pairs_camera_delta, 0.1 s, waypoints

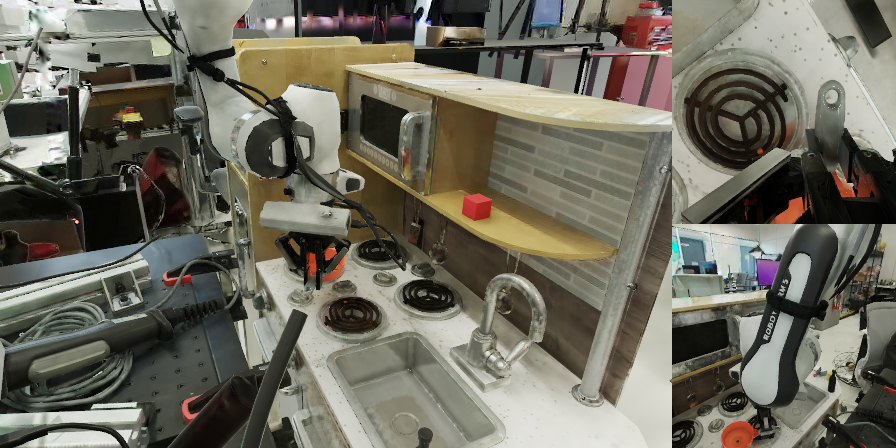R -42 104 853, -2 91 41, -98 -10 16, 19. Camera 534, 0 -91 -42

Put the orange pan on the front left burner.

position x=-9 y=-15 z=+47 rotation rx=-1.3 ry=+1.5 rz=+0.0 grip=-19
